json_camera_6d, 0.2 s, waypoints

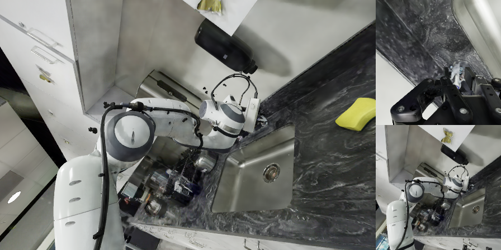R 352 -34 854, 86 8 50, -17 97 15, 31. Camera 484, -84 -53 -13
{"arm": {"position": [0.352, -0.034, 0.854], "rotation": [0.473, 0.214, -0.855, -0.173, 0.974, 0.149], "gripper": 0.031}}

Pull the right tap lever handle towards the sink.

{"arm": {"position": [0.337, -0.016, 0.851], "rotation": [0.455, 0.296, -0.840, -0.215, 0.952, 0.219], "gripper": 0.031}}
